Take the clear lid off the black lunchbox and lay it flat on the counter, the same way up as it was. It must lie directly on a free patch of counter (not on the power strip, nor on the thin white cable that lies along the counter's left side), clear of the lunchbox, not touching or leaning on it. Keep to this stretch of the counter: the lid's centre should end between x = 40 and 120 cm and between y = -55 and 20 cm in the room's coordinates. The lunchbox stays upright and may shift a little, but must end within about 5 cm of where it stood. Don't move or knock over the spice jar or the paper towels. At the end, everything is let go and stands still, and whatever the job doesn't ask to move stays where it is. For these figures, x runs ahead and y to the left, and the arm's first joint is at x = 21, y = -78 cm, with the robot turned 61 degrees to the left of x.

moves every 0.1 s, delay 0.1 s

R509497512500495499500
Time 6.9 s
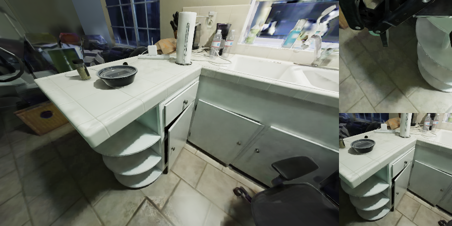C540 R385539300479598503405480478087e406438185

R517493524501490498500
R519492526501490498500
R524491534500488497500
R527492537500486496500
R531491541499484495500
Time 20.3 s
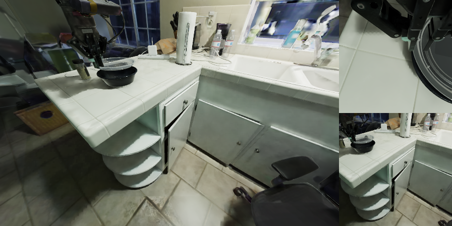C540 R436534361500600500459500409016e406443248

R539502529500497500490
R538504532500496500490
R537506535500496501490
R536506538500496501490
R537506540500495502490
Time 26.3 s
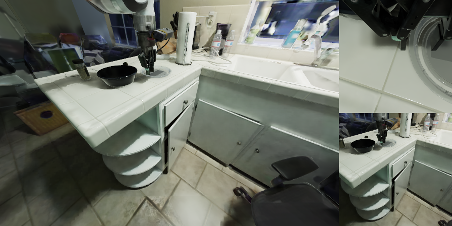C540 R480548393501600503467503406039e427483281

R493449480498500501500
R490455477
R489463475
R491480480
R494493484
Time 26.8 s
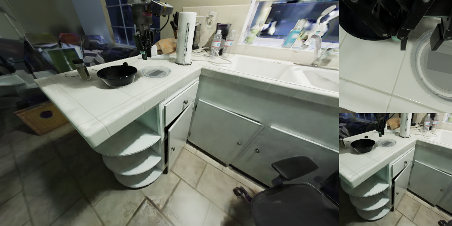C540 R478530388500600504467504406039e426476278

R496503488497499500500
R498506490497499500500
R499506492
R500504493
R500502495
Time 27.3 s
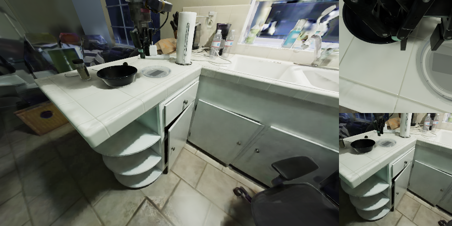C540 R477531386500600502467501406039e425472277

R500500497
hold
hold
hold
hold
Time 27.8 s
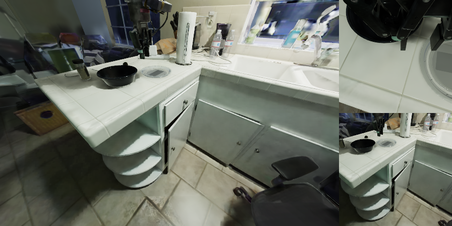C540 R477531385500600501467501406039e424471276

R501501502
R501501502
R501500502
R501500502
R501500502
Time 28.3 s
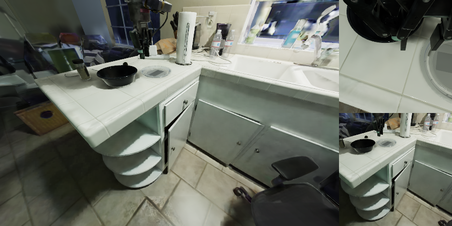C540 R477531385500600501468501405039e424471276

hold
hold
hold
hold
hold
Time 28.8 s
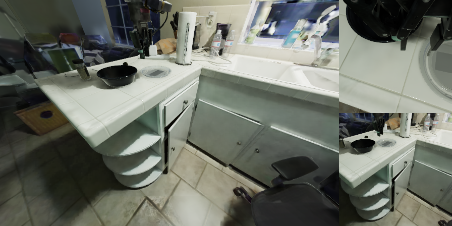C540 R477531385500600501468501405039e424471276

hold
hold
hold
hold
hold
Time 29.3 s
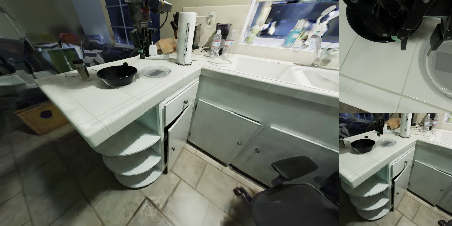C540 R477531385500600501468501405039e424471276

done
